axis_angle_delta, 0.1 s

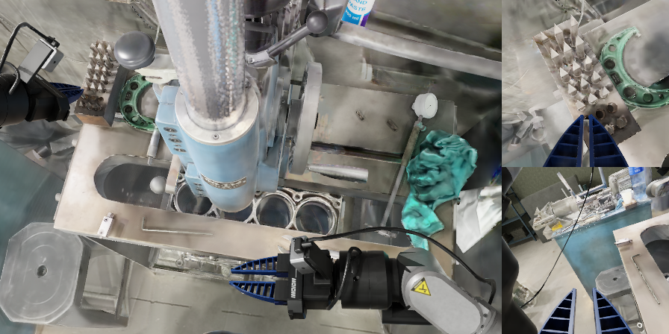R 205 16 150, -12 97 -21, 94 4 -35, 16. L 523 410 90, 56 -29 -78, -47 -88 0, 5. Camera 164 -10 878, 31 5 -95, 16 -99 0

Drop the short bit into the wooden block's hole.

right position: 0.0 0.0 0.0; rotation: -0.14 -0.14 0.98 0.1; gripper: 1.6
left position: 0.0 -0.1 -0.4; rotation: -0.22 0.20 -0.95 0.2; gripper: 0.0
